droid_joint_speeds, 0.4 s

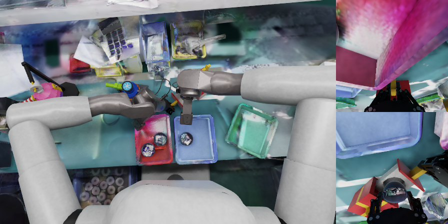R joints 102 14 -129 -90 -8 -6 53, 448 -55 68, 26 -3 -97, 12 99 0, 61. L joints -80 34 108 -102 81 -41 -24, 393 20 38, 25 -33 -91, 79 61 0, 12. Camera 138 3 855, 27 4 -96, 1 -100 -4

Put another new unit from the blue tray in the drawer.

[-0.02, -0.02, 0.00, 0.02, 0.00, 0.00, -0.01, 0.71, 0.00, 0.00, 0.00, 0.00, 0.00, 0.00, 0.00, 1.00]
